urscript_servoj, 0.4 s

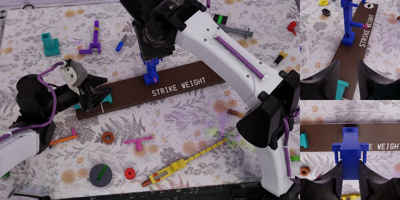R joints 41 122 128 -71 14 26, 373 -15 192, 47 9 -88, 20 -98 0, 24. L joints -11 80 26 43 50 8, 318 119 145, 49 -87 -11, -87 -49 1, 28. Camera -47 19 813, 42 -2 -91, -7 -100 -1
servoj([0.7117, 2.1244, 2.2303, -1.2386, 0.2381, 0.4621]) # right
rq_move(185) # right
servoj([-0.1968, 1.3986, 0.4581, 0.7476, 0.8659, 0.1348]) # left
rq_move(172) # left

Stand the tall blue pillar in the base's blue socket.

servoj([0.7142, 2.1059, 2.2072, -1.2213, 0.2406, 0.4595]) # right
rq_move(255) # right
rq_move(170) # left
